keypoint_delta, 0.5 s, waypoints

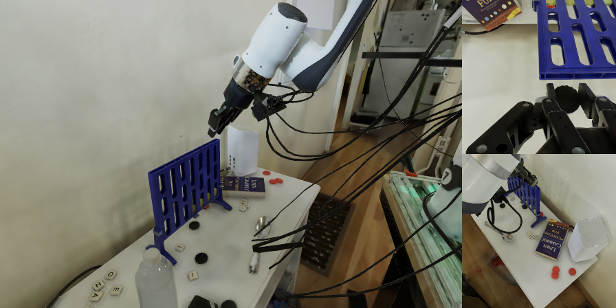R -41 223 643, -47 83 29, -53 -1 -85, 31. Camera 503, 1 42 91, 100 -1 0

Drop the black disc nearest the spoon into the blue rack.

R503501499486500474519501527
